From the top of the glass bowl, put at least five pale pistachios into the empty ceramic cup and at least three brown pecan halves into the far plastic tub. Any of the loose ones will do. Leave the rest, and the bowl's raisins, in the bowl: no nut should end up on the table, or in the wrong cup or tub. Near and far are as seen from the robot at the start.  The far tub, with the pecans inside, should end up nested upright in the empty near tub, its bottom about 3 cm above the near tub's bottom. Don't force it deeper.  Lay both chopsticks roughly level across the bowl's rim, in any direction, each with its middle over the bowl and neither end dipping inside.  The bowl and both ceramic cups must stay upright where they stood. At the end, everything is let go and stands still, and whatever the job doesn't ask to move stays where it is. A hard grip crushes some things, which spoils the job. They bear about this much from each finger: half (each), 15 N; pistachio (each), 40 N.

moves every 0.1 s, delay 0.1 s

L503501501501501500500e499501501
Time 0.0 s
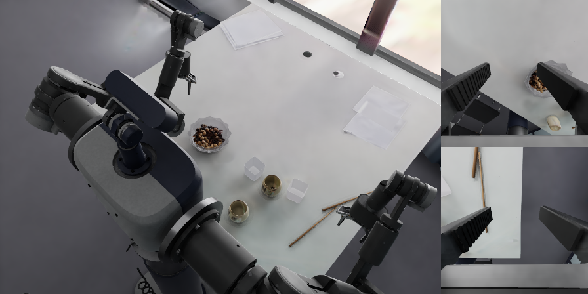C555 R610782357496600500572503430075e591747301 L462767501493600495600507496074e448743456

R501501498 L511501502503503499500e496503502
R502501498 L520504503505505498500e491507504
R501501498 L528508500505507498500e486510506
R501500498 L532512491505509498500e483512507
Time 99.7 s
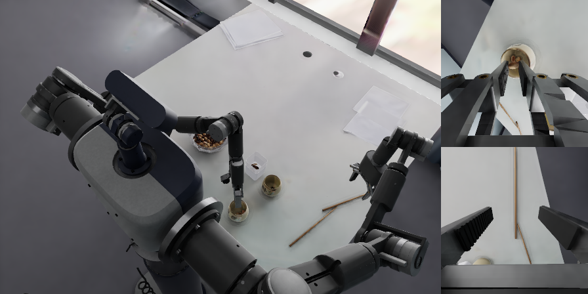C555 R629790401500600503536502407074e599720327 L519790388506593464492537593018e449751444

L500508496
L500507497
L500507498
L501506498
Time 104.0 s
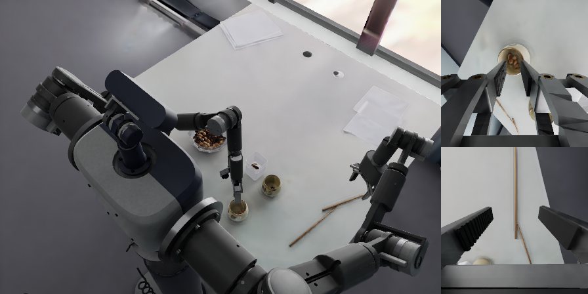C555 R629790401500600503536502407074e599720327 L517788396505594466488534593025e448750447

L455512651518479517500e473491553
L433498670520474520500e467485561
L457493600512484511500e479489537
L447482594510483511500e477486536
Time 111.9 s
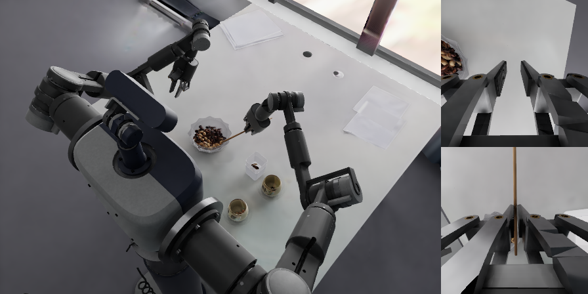C555 R520783468481588544545548425004e565718357 L455771504464593498427473563025e422736487

R423507518508497508500e477504508
R436503512507497507500e481503506
R453501508505498506500e487503504
R473501503502499503500e492501503
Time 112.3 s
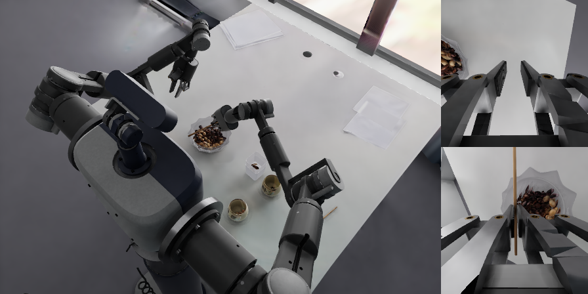C555 R494784474470580552542560431004e558719360 L455771504464593498427473563025e422736487

R489501501e497500501
R497500500
hold
hold
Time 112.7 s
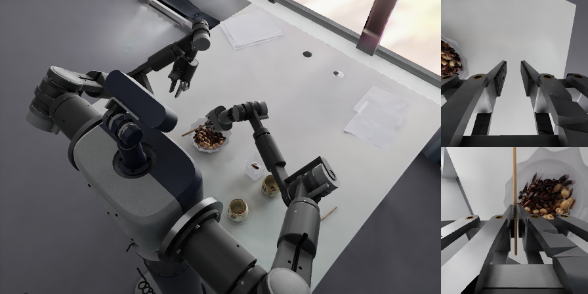C555 R490785475469579552541561432004e556721360 L455771504464593498427473563025e422736487

hold
R501510501501500501500e499507497
R501528502502501501500e495519492
R501533500e492521491
R499518497e496511495
R499504498
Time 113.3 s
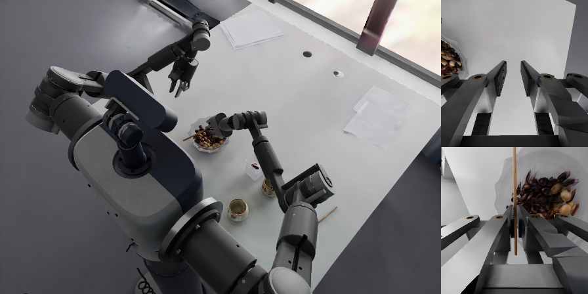C555 R490795475469579553540562433004e554725358 L455771504464593498427473563025e422736487

R500500500
hold
hold
R500500500501501500519
R500500500500501500519
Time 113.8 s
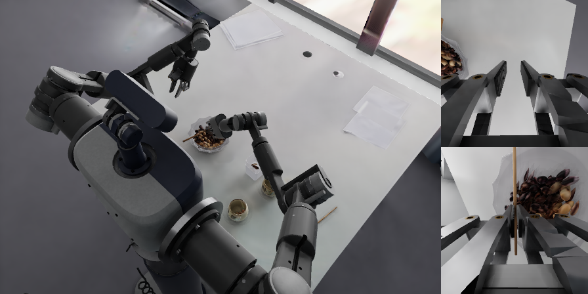C555 R490794475469578554540562433007e554726358 L455771504464593498427473563025e422736487

R500501500500500500513
hold
hold
hold
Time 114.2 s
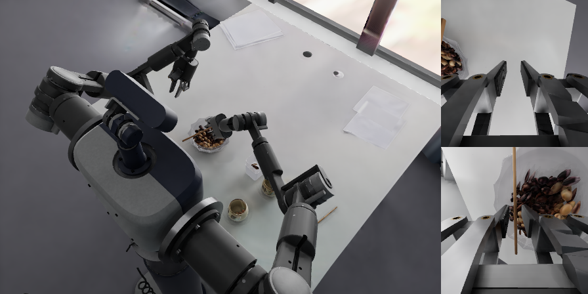C555 R490794475469578554539563433021e554726357 L455771504464593498427473563025e422736487

hold
R501496498
R502492495
R507484490
R511476485
R518468482
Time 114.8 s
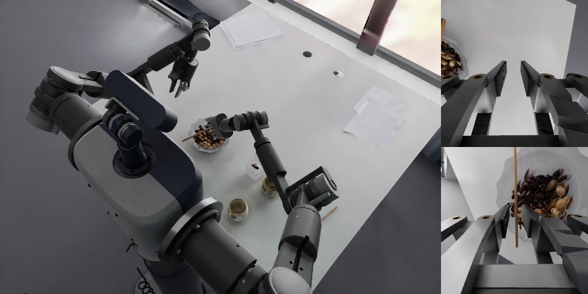C555 R491789472468578554539563433021e559725356 L455771504464593498427473563025e422736487

R523463480
R526460480
R526460480
R526461480
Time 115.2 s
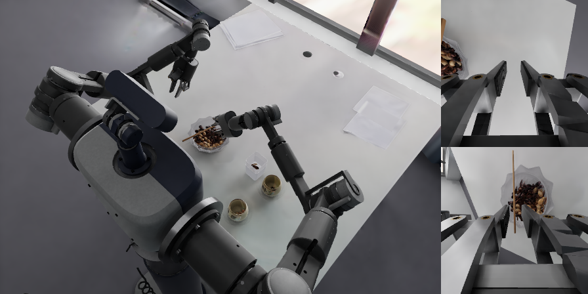C555 R499774462468578554540562433021e572721352 L455771504464593498427473563025e422736487

R526461480
R517477489
R507494499
hold
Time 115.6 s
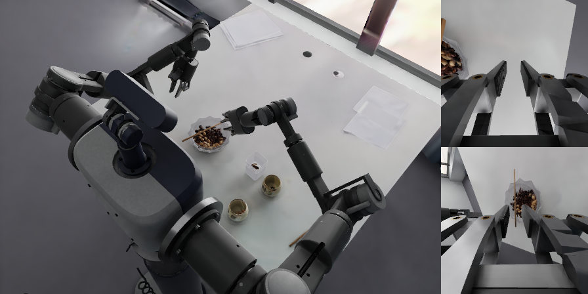C555 R507762456468578554539563433021e581716348 L455771504464593498427473563025e422736487

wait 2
R506502497499500499500e501502498
R522508489497499497500e505508491
R543516477495498494500e511517481
R563524463493499492500e515525471
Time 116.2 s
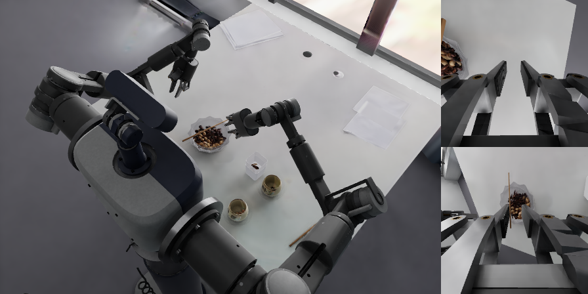C555 R514765452471581551544559432021e583719345 L455771504464593498427473563025e422736487

R578530449491499490500e518530462
R589534435488499489500e518531456
R593535422485499489500e517530451
R589534411483499490500e515528449
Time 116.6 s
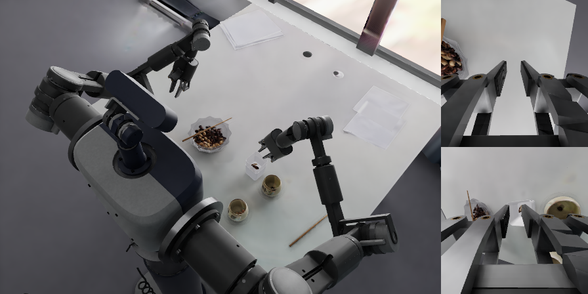C555 R553779423486593534557535426021e590731327 L455771504464593498427473563025e422736487

R582529405483499491500e513524449
R571523406483500492500e511519451
R556516415485500494500e508514458
R540509434488500496500e505509468
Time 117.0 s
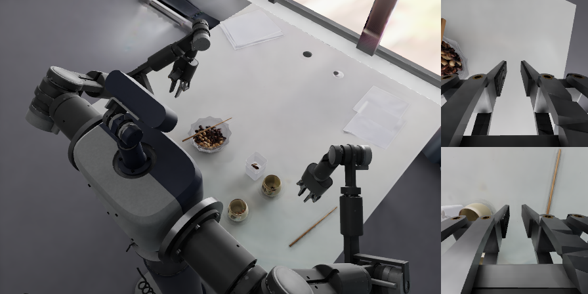C555 R581788389497599512561511422021e594739310 L455771504464593498427473563025e422736487

R522505460493501498500e503505481
R508502485e501502492
R502501497
hold
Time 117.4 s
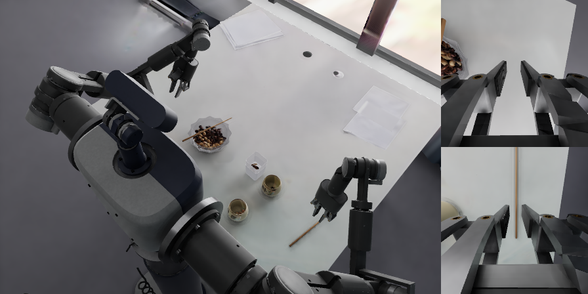C555 R589790374500600503561503421021e595742302 L455771504464593498427473563025e422736487

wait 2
R501518500e497505494
R502552499499501500500e491515483
R501559494e489516481
R498531493e494509489
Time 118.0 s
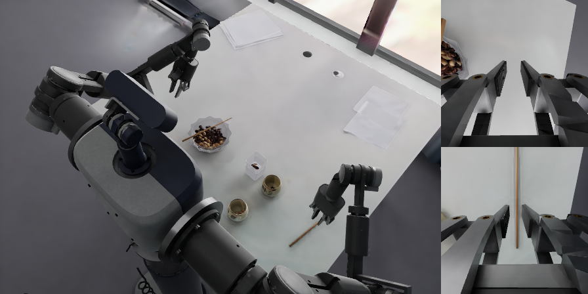C555 R590805374500600503561502420021e594744299 L455771504464593498427473563025e422736487

R498507496
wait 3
R500501500
R500502501501501500500
R499502501
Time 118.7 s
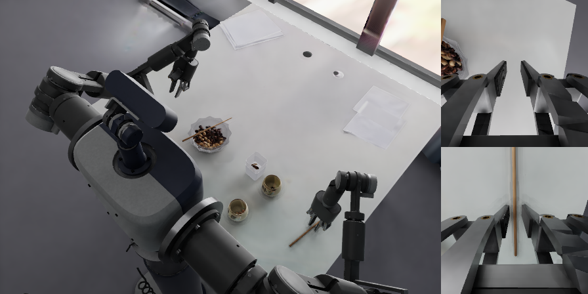C555 R589808373499600502560502420021e592746297 L455771504464593498427473563025e422736487

R499501501
R499502501
R499503501
R500502500e505495498
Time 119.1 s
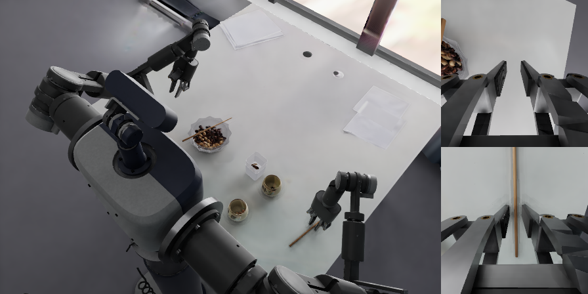C555 R589808374500600503560503420021e592746296 L455771504464593498427473563025e422736487

R500502500e506494498
R500500500
R500500500
hold
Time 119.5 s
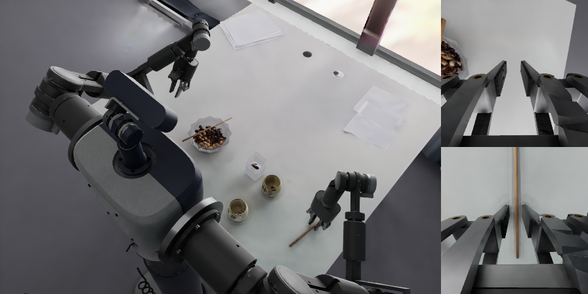C555 R589808374500600503560503420022e593745296 L455771504464593498427473563025e422736487

R500499500
R500498500
hold
R500499500500500500484
R500499500500500500484
R500500500500500500493
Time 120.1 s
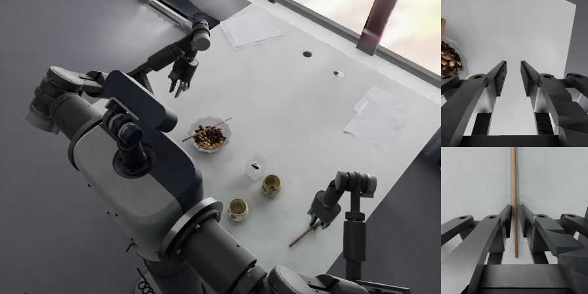C555 R589808374500600503560502420009e593745296 L455771504464593498427473563025e422736487

hold
R500494500
R500488500
R501471500
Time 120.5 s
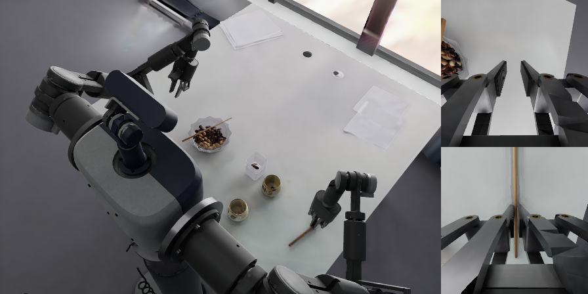C555 R589806374500600503560502420005e595744298 L455771504464593498427473563025e422736487

R501455501
R492458514e510481522
R481466524e503484532
R476469527
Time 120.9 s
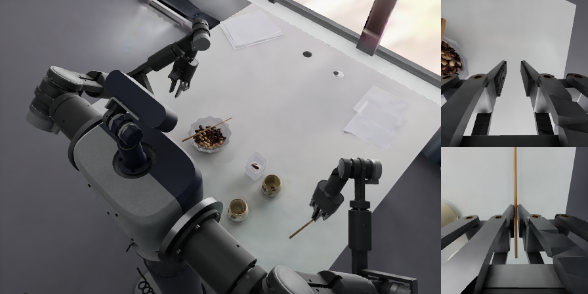C555 R586792376500600503559502419005e597739304 L455771504464593498427473563025e422736487

R475469528
R474469528
R474469528
R474470528
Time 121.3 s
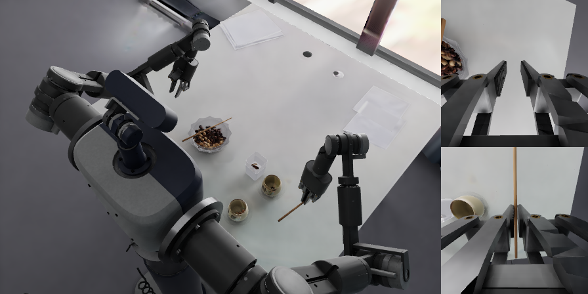C555 R576779387499600503559502420005e594734319 L455771504464593498427473563025e422736487

R474469528
R484482516e496486520
R495494506e502493504
hold
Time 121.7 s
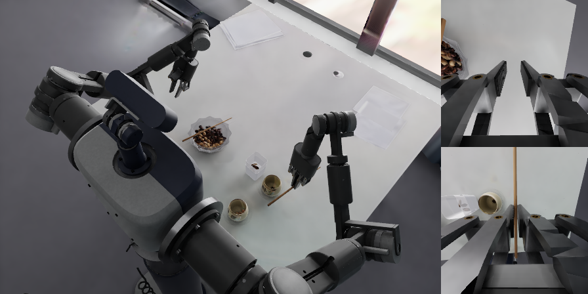C555 R568770395499600503560503420005e590728331 L455771504464593498427473563025e422736487

hold
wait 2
R497501504501500501500e499500501
R487505516503500502500e495500506
R474509532504500504500e490499513
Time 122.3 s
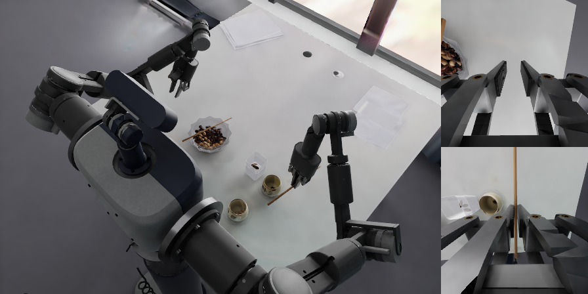C555 R567770397499600504560504420005e590728332 L455771504464593498427473563025e422736487

R460513545506499506500e485497519
R449514554508499507500e481496523
R441515559508500507500e477495526
R435516563509501507500e473493529
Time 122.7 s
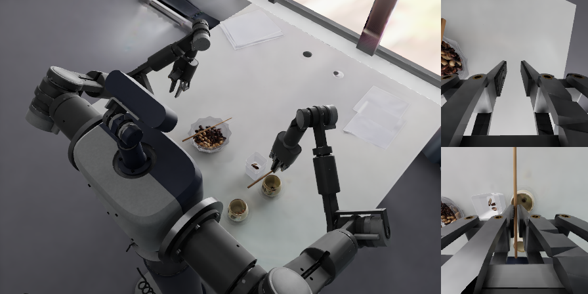C555 R546777421488598517558520421005e582726341 L455771504464593498427473563025e422736487

R431516563509501508500e471492528
R430515560509502508500e470490528
R433512556509502507500e470489526
R438511551509502505500e470489524
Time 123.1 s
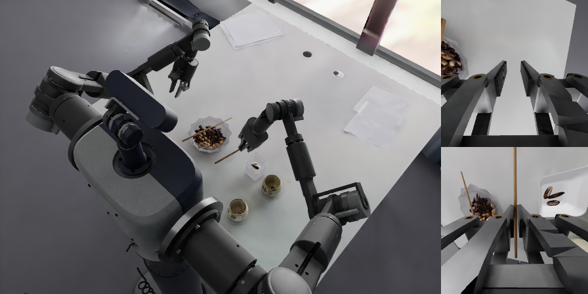C555 R520782445478593530552537423005e572723350 L455771504464593498427473563025e422736487

R445508546509503504500e472490520
R453506539508502504500e474491517
R463503531507502503500e479492513
R474502522505502502500e484493509
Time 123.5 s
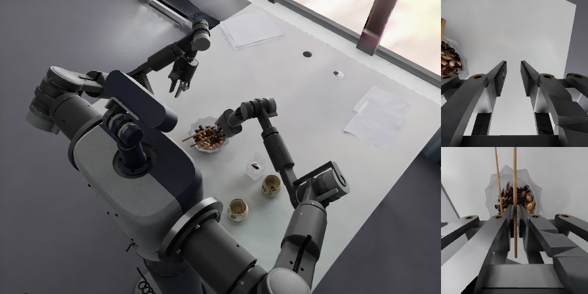C555 R497785466474586544544552427005e561719359 L455771504464593498427473563025e422736487

R485501512503501501500e491496506
R494500504e496498502
hold
hold
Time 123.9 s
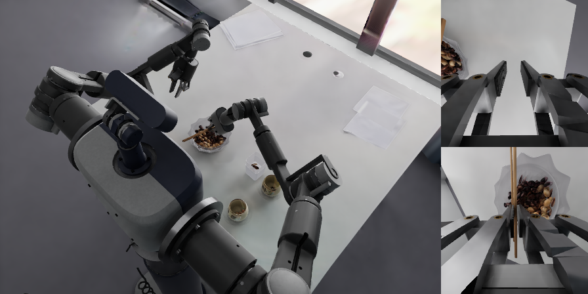C555 R493786469473584547543554427005e557718360 L455771504464593498427473563025e422736487

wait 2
R500509501e498505498
R499527501e493516495
R498531499500499501500e493519493
R498517497e498511495
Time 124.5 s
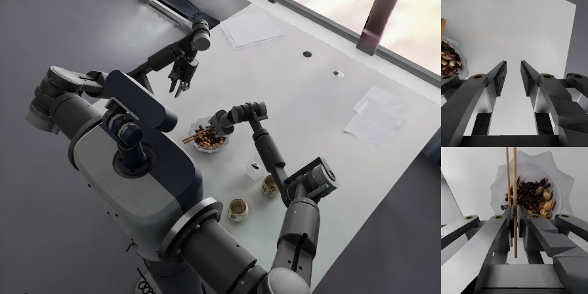C555 R493792470473584547543554428005e556720360 L455771504464593498427473563025e422736487

R500505498
R500501500
hold
hold
R500500500500500500511
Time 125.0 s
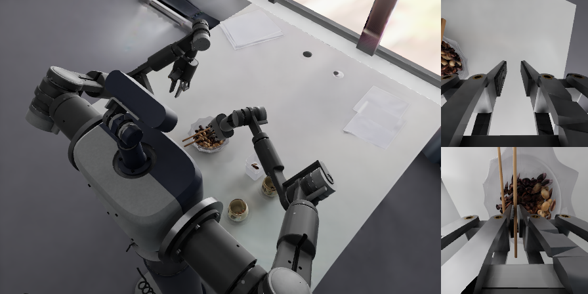C555 R493795469473584547543554428005e555723359 L455771504464593498427473563025e422736487

R500500500500500500511
R500500500500500500508
hold
hold
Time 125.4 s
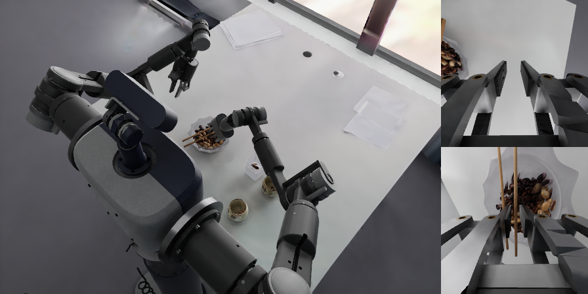C555 R493795469473584547543554428014e555723359 L455771504464593498427473563025e422736487

hold
R501496498
R502492496
R508479490
R512468484
